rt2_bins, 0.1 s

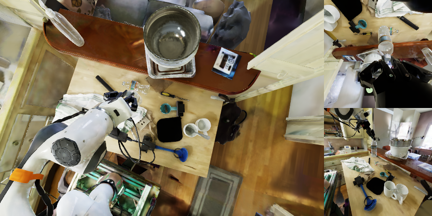R 543 43 389, 59 4 -81, -7 100 0, 28. Camera 486 -137 989, 10 5 -99, 42 -91 0

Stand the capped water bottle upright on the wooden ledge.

0 135 148 130 128 128 133 254
